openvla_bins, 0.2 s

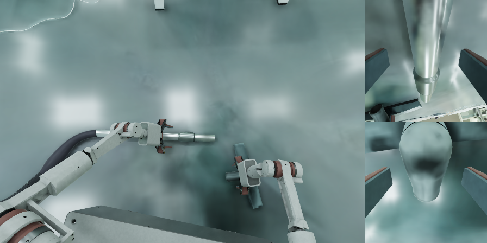R 223 228 868, -3 31 95, 11 94 -31, 78. L -52 69 932, 49 13 86, 4 -99 13, 78. Base. Camera 934, 2 -31 -95

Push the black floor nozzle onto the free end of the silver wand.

128 129 130 128 128 128 255 127 128 131 128 127 128 255 128 128 128
